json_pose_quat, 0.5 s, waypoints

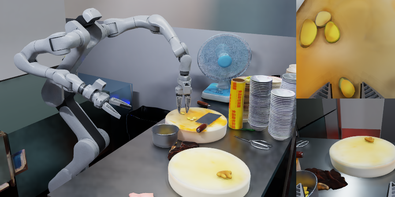R 335 -255 238, 93 1 -38, 0 -100 -3, 119. L 540 192 101, 0 0 -100, -89 -45 0, 41. Camera 992 -1659 875, -33 88 -34, 94 35 0
{"right": {"position": [0.335, -0.255, 0.238], "rotation": [0.010, -0.830, 0.008, -0.557], "gripper": 0.119}, "left": {"position": [0.540, 0.192, 0.101], "rotation": [0.001, 0.852, -0.523, 0.001], "gripper": 0.041}}

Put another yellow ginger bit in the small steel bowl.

{"left": {"position": [0.540, 0.193, 0.094], "rotation": [-0.001, 0.852, -0.523, -0.001], "gripper": 0.000}}
